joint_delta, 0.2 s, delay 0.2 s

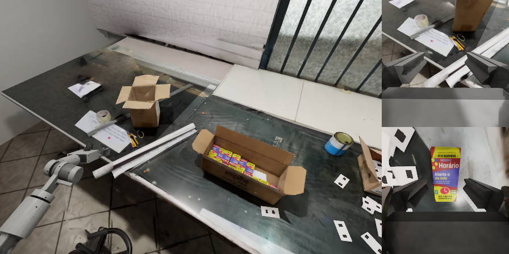R joints 68 -87 -12 -65 27 74 84, 118 -789 51, -1 1 -100, -43 90 1, 69. L joints 79 95 -98 -81 10 44 -17, 688 488 212, 73 1 -68, 1 -100 0, 74. Torso joints 293. Base. Camera 106 2 1007, 69 0 -73, 1 -100 0

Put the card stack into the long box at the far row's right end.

R508500487490463499533505
